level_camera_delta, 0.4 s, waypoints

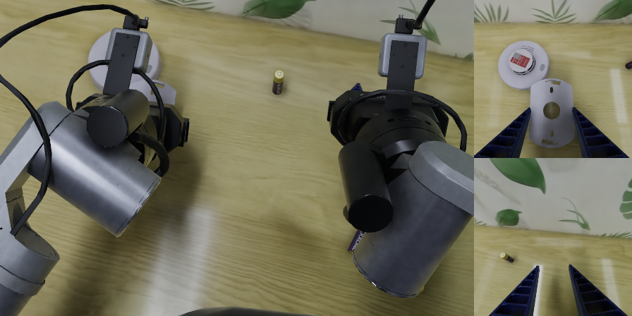R 166 765 358, 4 63 77, 100 1 -6, 44. L -113 825 354, 9 81 58, 99 1 -16, 60. Camera 885, 0 94 34, 100 0 0

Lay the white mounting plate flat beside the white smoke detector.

R522498501490505499501 L555510544500500500459
